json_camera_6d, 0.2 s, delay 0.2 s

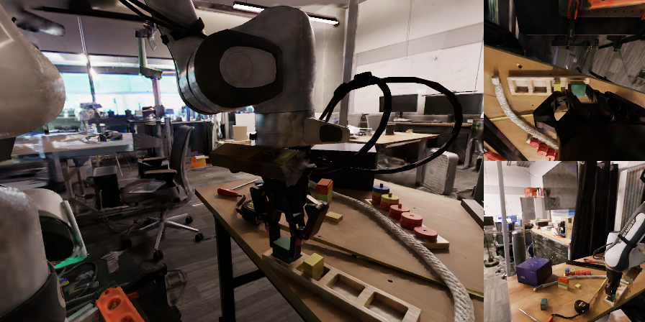R 72 138 398, 3 98 21, -67 -14 73, 33. Camera 258, -3 -98 -21
{"arm": {"position": [0.072, 0.138, 0.398], "rotation": [-0.739, 0.167, -0.653, -0.673, -0.135, 0.727], "gripper": 0.033}}

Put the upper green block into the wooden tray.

{"arm": {"position": [0.073, 0.148, 0.400], "rotation": [-0.740, 0.169, -0.651, -0.671, -0.136, 0.729], "gripper": 0.000}}
